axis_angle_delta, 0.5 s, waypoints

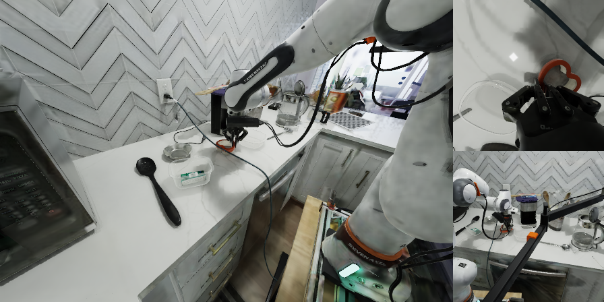R 553 -143 29, 0 -1 -100, 75 67 -1, 12. Camera 212 434 409, 47 -71 -53, -81 -58 6

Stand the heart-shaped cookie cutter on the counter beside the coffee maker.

position: 0.1 0.2 0.0; rotation: 0.49 -0.47 0.74 0.5; gripper: 0.0
